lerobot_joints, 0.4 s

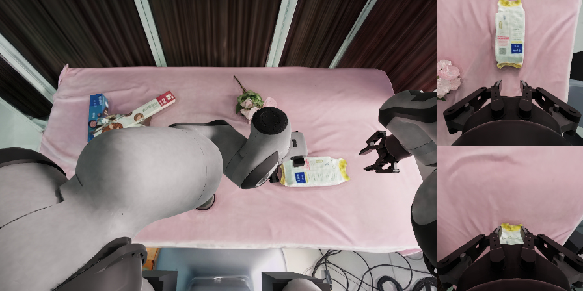R joints -7 13 -25 -134 24 135 -10, 420 -485 97, 0 24 -97, -100 -6 -1, 45. L joints -26 17 -19 -130 -2 155 -2, 390 -170 106, 3 -18 -98, -100 -7 -1, 45. Camera 136 -18 855, 41 2 -91, 1 -100 -2
{"right_j1.pos": -7.1, "right_j2.pos": 12.7, "right_j3.pos": -25.5, "right_j4.pos": -133.8, "right_j5.pos": 24.3, "right_j6.pos": 135.3, "right_j7.pos": -9.9, "right_grip.pos": 53, "left_j1.pos": -26.1, "left_j2.pos": 17.3, "left_j3.pos": -19.3, "left_j4.pos": -130.1, "left_j5.pos": -1.7, "left_j6.pos": 155.0, "left_j7.pos": -1.7, "left_grip.pos": 52}

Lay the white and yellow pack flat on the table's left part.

{"right_j1.pos": -5.0, "right_j2.pos": 14.7, "right_j3.pos": -25.1, "right_j4.pos": -136.5, "right_j5.pos": 22.0, "right_j6.pos": 143.0, "right_j7.pos": -6.9, "right_grip.pos": 53, "left_j1.pos": -30.1, "left_j2.pos": 24.1, "left_j3.pos": -16.0, "left_j4.pos": -124.1, "left_j5.pos": 3.0, "left_j6.pos": 152.9, "left_j7.pos": -6.0, "left_grip.pos": 53}
